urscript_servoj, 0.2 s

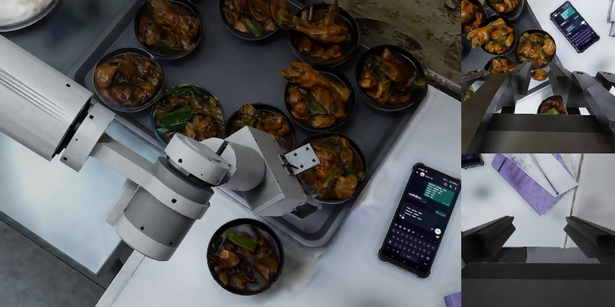R joints 131 -51 -82 -100 52 139 28, 406 -474 178, 3 1 -100, 0 -100 -1, 74. L joints 2 98 10 -59 -69 62 -65, 539 -79 120, 39 -18 -90, -51 -86 -5, 27. Camera 236 -162 1043, 29 19 -94, 55 -84 0
servoj([2.2877, -0.8959, -1.4244, -1.7443, 0.9027, 2.4265, 0.4801]) # right
rq_move(0) # right
servoj([0.0306, 1.7165, 0.1806, -1.0357, -1.2045, 1.0744, -1.1275]) # left
rq_move(162) # left

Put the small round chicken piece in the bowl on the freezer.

servoj([0.0287, 1.7108, 0.1832, -1.0918, -1.1783, 1.0926, -1.1777]) # left
rq_move(171) # left
